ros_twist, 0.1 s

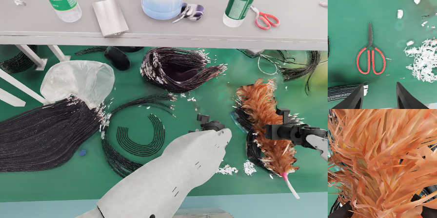R 637 -249 78, 41 1 -91, -1 -100 -2, 55. L 562 133 144, 7 0 -100, -17 -99 -1, 40. Base. Camera 449 296 758, 41 -5 -91, -4 -100 4

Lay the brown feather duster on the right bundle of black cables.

right_twist: {linear: {x: 0.008, y: 0.002, z: 0.006}, angular: {x: 0.00, y: 0.00, z: 0.00}}
right_gripper: {position: 0.015}
left_twist: {linear: {x: 0.000, y: 0.000, z: 0.000}, angular: {x: 0.00, y: 0.00, z: 0.00}}
left_gripper: {position: 0.040}
cmd_vel: {linear: {x: 0.000, y: 0.000}, angular: {z: 0.00}}
